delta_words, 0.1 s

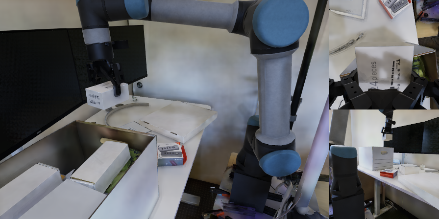R -183 218 615, 9 99 -6, 82 -10 -56, 78. Camera 588, 0 41 91, 100 0 0

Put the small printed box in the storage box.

R left 31 down 2 near 66 ccw 7 close 1
